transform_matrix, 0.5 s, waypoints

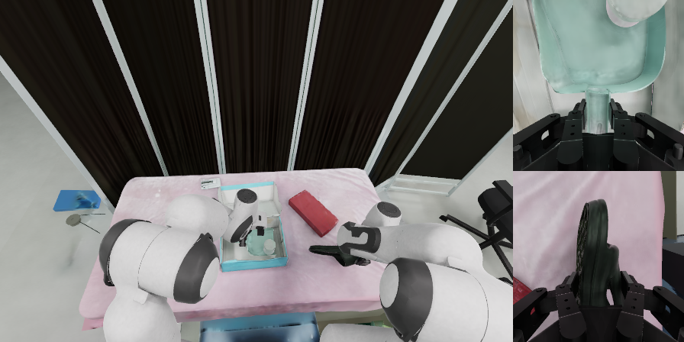R 343 -383 120, -1 0 -100, -99 11 1, 50. L 440 80 89, 1 9 -100, -100 2 -1, 26. Camera -57 38 1090, 66 -2 -75, -3 -100 0
right matrix: -0.108 -0.994 -0.012 0.343 -0.994 0.108 0.002 -0.383 -0.001 0.013 -1.000 0.120; gripper: 0.050
left matrix: -0.022 -1.000 0.014 0.440 -0.996 0.023 0.092 0.080 -0.092 -0.012 -0.996 0.089; gripper: 0.026

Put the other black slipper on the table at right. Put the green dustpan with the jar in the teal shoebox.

right matrix: -0.099 -0.995 0.001 0.341 -0.995 0.099 -0.002 -0.382 0.002 -0.001 -1.000 0.086; gripper: 0.011
left matrix: -0.022 -0.999 0.036 0.443 -0.997 0.025 0.073 0.078 -0.074 -0.034 -0.997 0.051; gripper: 0.000
